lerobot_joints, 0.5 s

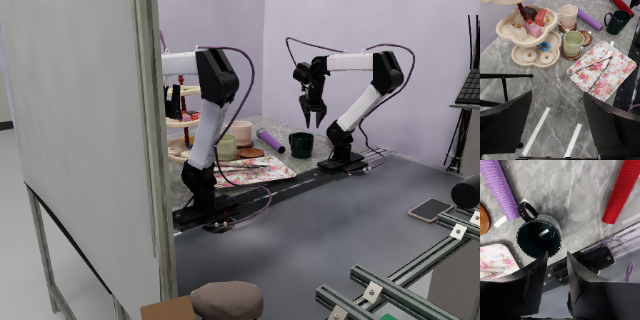R joints 7 53 45 -66 15 37, 156 -308 133, 33 -22 -92, -52 -85 2, 36. L joints 26 73 66 -77 70 83, 249 269 250, 44 -83 -35, -88 -47 0, 85. Camera -881 879 583, 73 -58 -36, -62 -78 0
{"right_j1.pos": 7.1, "right_j2.pos": 52.6, "right_j3.pos": 45.1, "right_j4.pos": -66.4, "right_j5.pos": 14.6, "right_j6.pos": 36.7, "right_grip.pos": 41, "left_j1.pos": 25.7, "left_j2.pos": 72.6, "left_j3.pos": 65.6, "left_j4.pos": -77.4, "left_j5.pos": 69.6, "left_j6.pos": 83.1, "left_grip.pos": 98}

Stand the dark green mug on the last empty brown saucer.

{"right_j1.pos": 5.6, "right_j2.pos": 50.4, "right_j3.pos": 43.8, "right_j4.pos": -67.1, "right_j5.pos": 12.2, "right_j6.pos": 34.3, "right_grip.pos": 41, "left_j1.pos": 25.7, "left_j2.pos": 72.6, "left_j3.pos": 65.6, "left_j4.pos": -77.4, "left_j5.pos": 69.6, "left_j6.pos": 83.1, "left_grip.pos": 99}
